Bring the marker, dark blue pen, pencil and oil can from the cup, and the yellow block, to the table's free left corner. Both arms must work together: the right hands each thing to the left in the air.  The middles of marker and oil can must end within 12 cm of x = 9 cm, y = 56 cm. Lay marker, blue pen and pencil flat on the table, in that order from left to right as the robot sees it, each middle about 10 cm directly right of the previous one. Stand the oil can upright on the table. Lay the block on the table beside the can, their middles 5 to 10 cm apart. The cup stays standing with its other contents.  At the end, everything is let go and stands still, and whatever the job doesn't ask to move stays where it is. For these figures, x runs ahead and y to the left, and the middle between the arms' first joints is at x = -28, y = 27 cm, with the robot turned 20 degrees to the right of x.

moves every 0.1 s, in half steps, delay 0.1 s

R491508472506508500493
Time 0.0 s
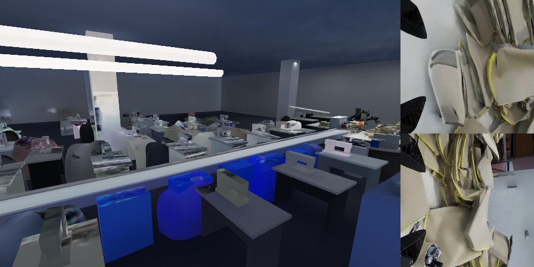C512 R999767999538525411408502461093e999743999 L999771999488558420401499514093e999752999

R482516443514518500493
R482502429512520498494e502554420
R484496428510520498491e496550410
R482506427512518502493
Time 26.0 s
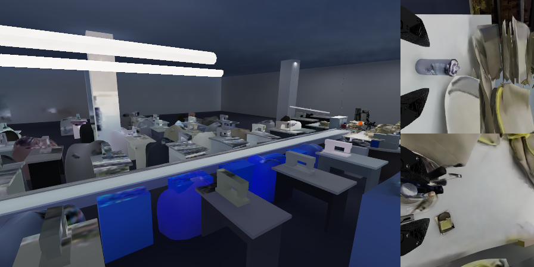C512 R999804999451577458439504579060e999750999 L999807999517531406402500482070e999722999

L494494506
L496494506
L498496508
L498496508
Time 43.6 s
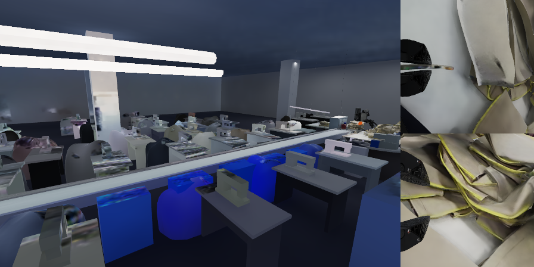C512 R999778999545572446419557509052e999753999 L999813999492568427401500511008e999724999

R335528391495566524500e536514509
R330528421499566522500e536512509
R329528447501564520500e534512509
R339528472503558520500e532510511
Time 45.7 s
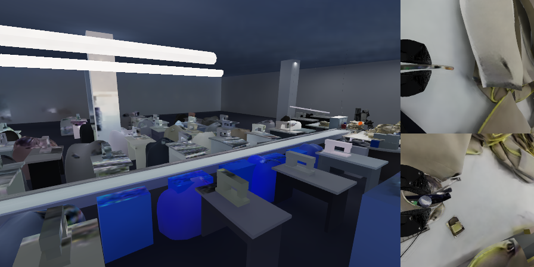C512 R999795999454574452454526585022e999756999 L999818999492568427401500511008e999729999

R493512480504502498500 L496528490
R491514480504502496500 L498526490
R492512486 L498522494
R494508490 L498520498
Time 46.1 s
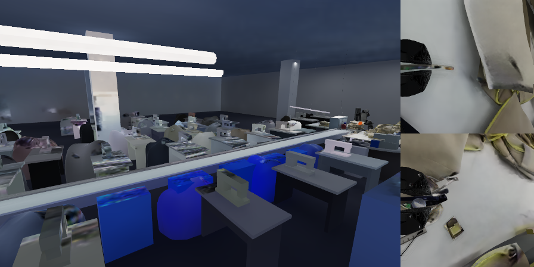C512 R999798999454576455456524586020e999753999 L999824999492568427401500511008e999732999

R494508492e484490488 L498512500500498500515
R494508492e482490488 L498504500500498500515
R492508492 L498500498500500500512
R496510492 L498500498500500500505
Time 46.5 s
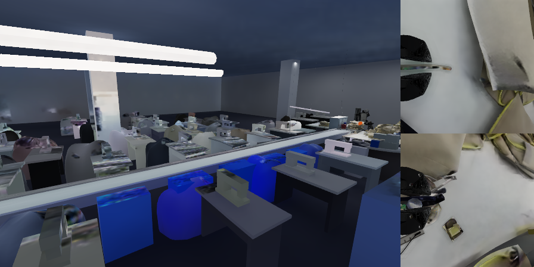C512 R999800999454577455456524586020e999752999 L999826999493568427401500510019e999733999

R494510494 L498488498
R494508494 L498478500
R496504496 L500482500
R496502494e488492490 L500486502500500500506
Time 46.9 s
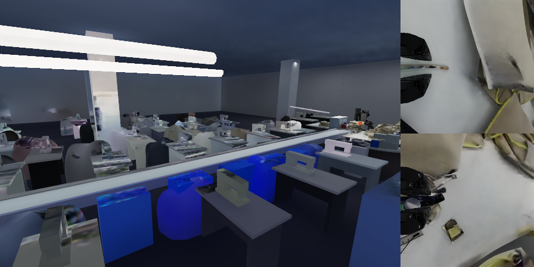C512 R999802999454577455456524586020e999752999 L999823999493568427401500511021e999732999

R496504494e486490490 L500482502500500502506
R496502494 L500482500
R500504496 L502484500500500500515
R498502494 L500486500500500500514
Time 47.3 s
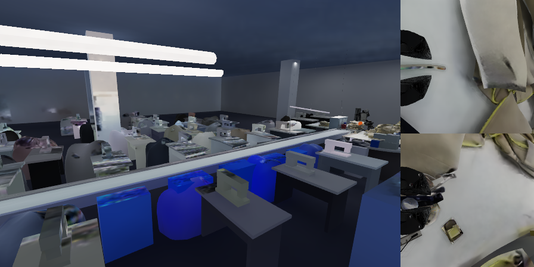C512 R999803999454577455456524586020e999751999 L999820999492568427401500510028e999731999

R498502496 L500486500500500500510
R498502496 L500488502
R498500496500500500488 L500488502500500500515
R500498498500500500488 L498490502502500500514
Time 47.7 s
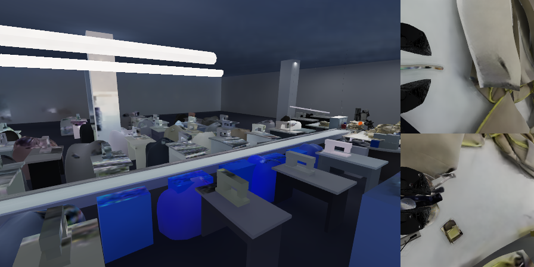C512 R999804999454577455456524586018e999750999 L999817999492568427401500511042e999730999

R500498498500500500492 L498490500500500500510
Re488494494 L500490498
Re486494494 L500492500
L500492500
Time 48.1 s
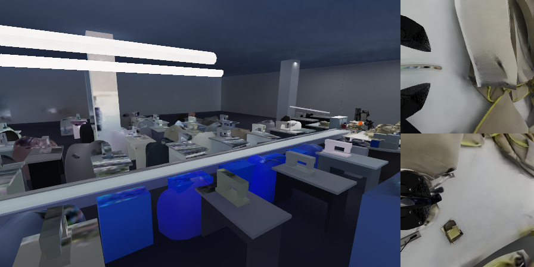C512 R999804999454577455456524586010e999750999 L999816999492568427401500511054e999729999

L500494502
L500494502502498502514
L500492502502498502514
L500490498500500500511
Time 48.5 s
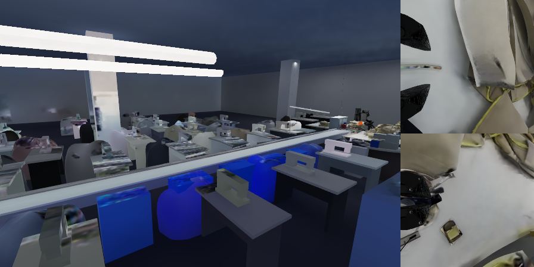C512 R999804999454577455456524586009e999750999 L999814999492568427401500510060e999728999

L500492500
L500494502
L498494502
L498492502
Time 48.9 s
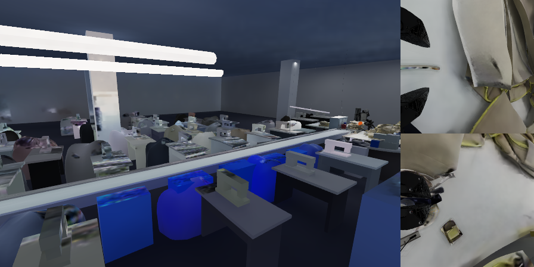C512 R999804999454577455456524586009e999749999 L999813999492568427401500510068e999728999

L498492500
hold
hold
hold
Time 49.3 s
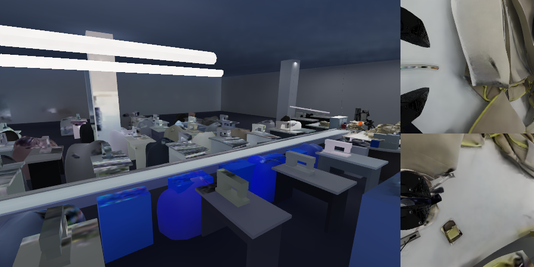C512 R999804999454577455456524586009e999749999 L999812999492568427401500511068e999728999

hold
R492484498
R484468496500498502500
R478456491498496504500
R478456491
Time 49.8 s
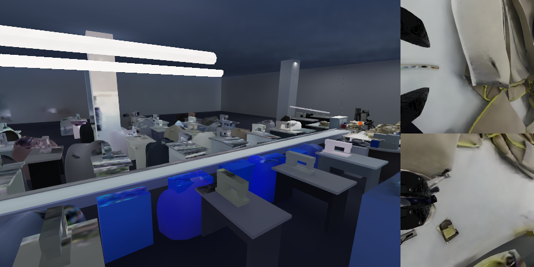C512 R999800999454576455455523586009e999749999 L999812999492568428401500511068e999727999

R482456492498494504500
R484452492498492504500
R498440490498486510500
R510430488498478516500
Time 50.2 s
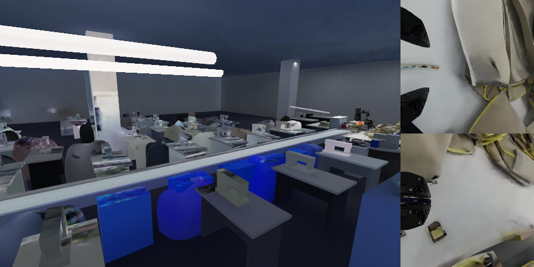C512 R999791999453575452450522584009e999747999 L999812999492568428401500510068e999727999

R522424487496474518500
R520422487496474518500
R538436493498470510500
R554446497498468504500e488498504
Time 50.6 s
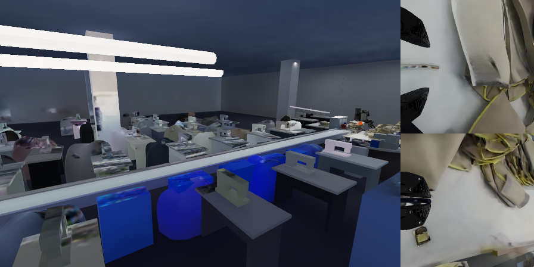C512 R999776999455569443433516572009e999745999 L999812999492568428401500510068e999727999

R564454500498466502500e494500504
R568460502498466498500
R536476501498480500500
R506490500
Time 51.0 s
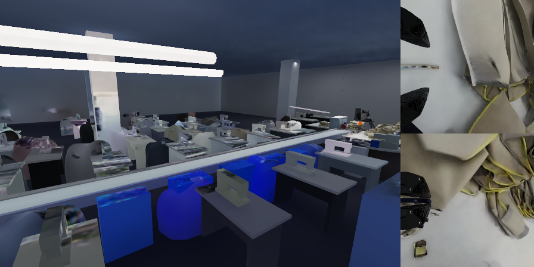C512 R999768999468568433418516555009e999744999 L999812999492568428401500510068e999727999

hold
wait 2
R526506507500492496500e500504504
R597522527500472486500e495514520
R686544567501446474500e489524538
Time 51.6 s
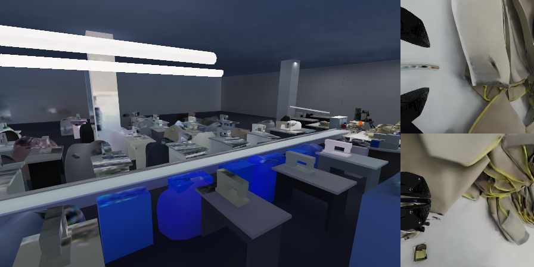C512 R999768999475568431415519549009e999744999 L999812999492568428401500510068e999727999

R760556631505424462500e482532556
R798550706511414450500e478536569
R676528643509448470500e487522544
R663510681513448466500e487518546
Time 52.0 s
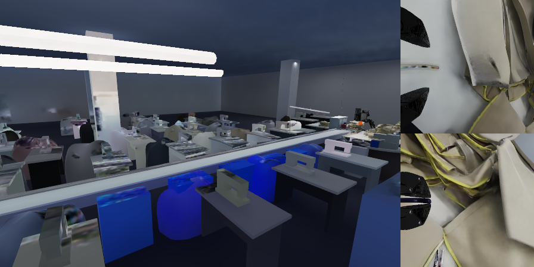C512 R999776999530570435410543505009e999750999 L999812999492568428401500510068e999727999

R711474764522432445500e478520561
R643486700519452465500e489516544
R593468679517462468500e489510540
R597440701521458461500e485508544
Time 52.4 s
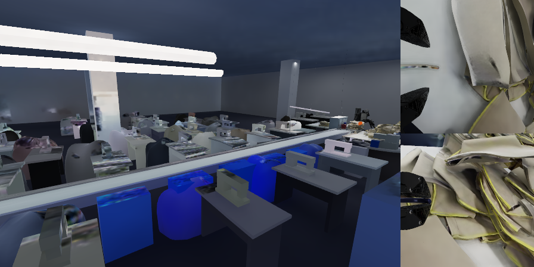C512 R999773999569561461429568481009e999753999 L999812999492568428401500510068e999727999

R571452672519466471500e491508536
R522482565506488488500e494502516
R504498512
hold
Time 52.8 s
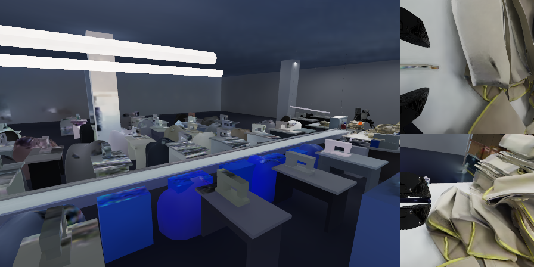C512 R999765999584551481446581477009e999754999 L999812999492568428401500510068e999727999

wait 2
L482478488492504506500e502496502
L435418460477516523500e508488506
L388346441461532539500e514478508
L374296443449538543500e520474509
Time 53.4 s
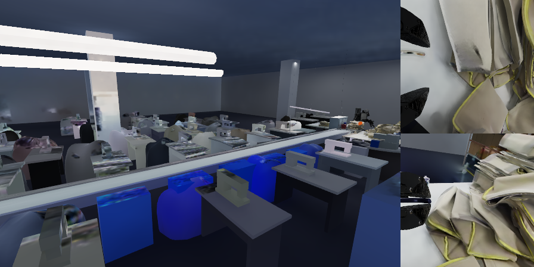C512 R999765999584551481446581477009e999754999 L999800999478557421403489519068e999726999

L391302467453536537500e518474508
L430368490469526523500e514482504
L474448499488510508500e506492502
L496492502
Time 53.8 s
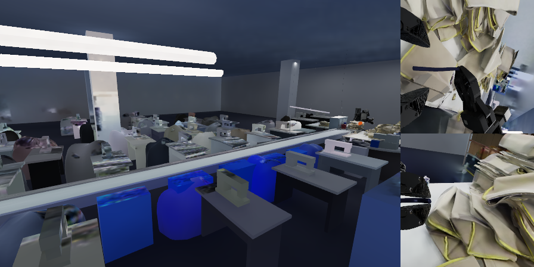C512 R999765999584551481446581477009e999754999 L999767999451526417413476544068e999722999

hold
hold
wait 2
L491506480e506522486
L468520439500498504500e519568457
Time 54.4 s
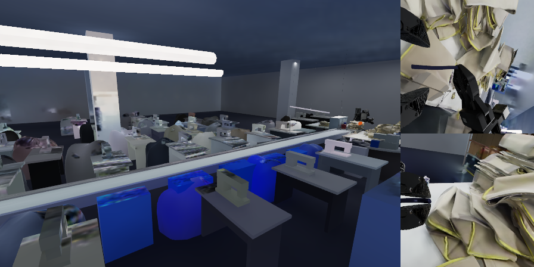C512 R999765999584551481446581477009e999754999 L999766999450526417414476544068e999723999

L444524410e530598427
L444516426500504502500e528580433
L467502465e515538464
L490496492
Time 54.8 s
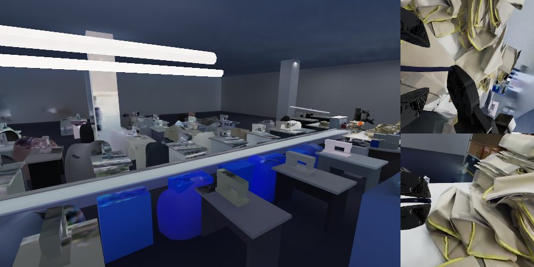C512 R999765999584551481446581477009e999754999 L999771999451526417414474543068e999736999

hold
hold
hold
L498502500500500500460
L500502500500500500460
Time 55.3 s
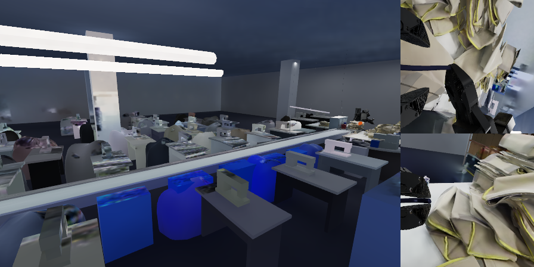C512 R999765999584551481446581477009e999754999 L999770999450526417414475544064e999737999

L500500500500500500460
L500500500500500500460
L500500500500500500471
L500500500500500500485
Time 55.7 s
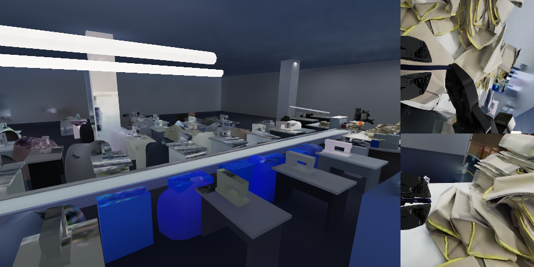C512 R999765999584551481446581477009e999754999 L999771999450526417414474544012e999737999

L500500500500500500492
L500500500500500500493
L500500500500500500492
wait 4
R500500500500500500540
R500500500500500500540
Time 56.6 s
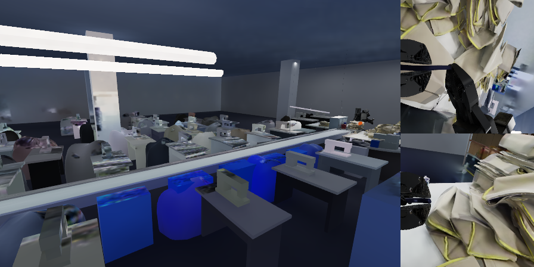C512 R999765999584551481446581477013e999754999 L999771999450526417414474544008e999737999

R500500500500500500534
R500500500500500500516
R500500500500500500506
hold
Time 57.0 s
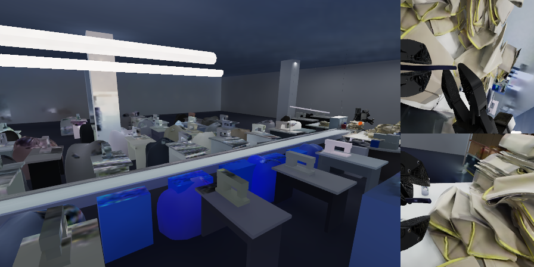C512 R999765999584551481446581477051e999754999 L999771999450526417414474544008e999737999

hold
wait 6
L534530507506494494492e494494508
L621606537521480479492e481474529
L719682598537464461492e465448551
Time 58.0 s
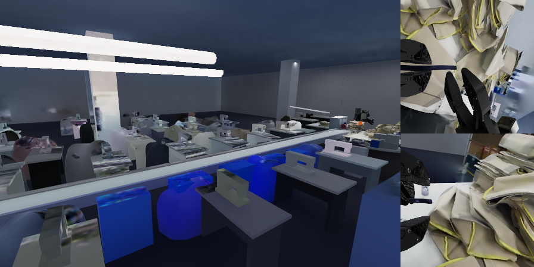C512 R999765999584551481446581477051e999754999 L999776999454531417411477540008e999736999

L656626580527474473492e473462537
L669620625533476473492e471454537
L705624676541474465492e467442543
L644590634531480477492e477458529
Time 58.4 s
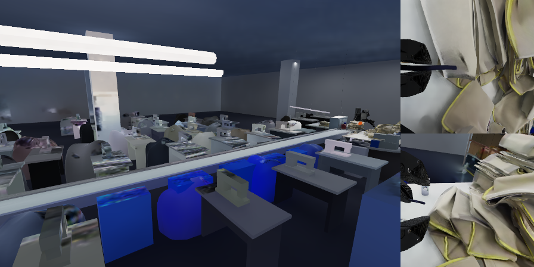C512 R999765999584551481446581477051e999754999 L999804999480558421402492518008e999728999

L574536578516490486492e488476516
L533514537508496492492e492488508
L515508520
hold
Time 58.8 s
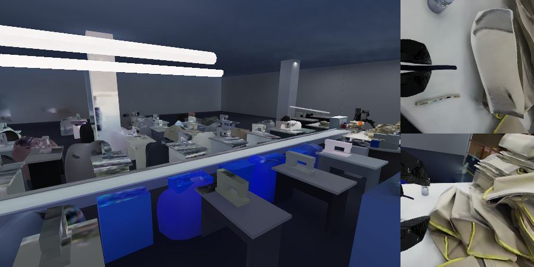C512 R999765999584551481446581477051e999754999 L999813999492568427401500511008e999722999

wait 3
R500500498e500500500
R504500490496502500500e502500496
R509500478492502498500e502498490
R515502470488500498500e504496482
R517504458482502498500e507494476
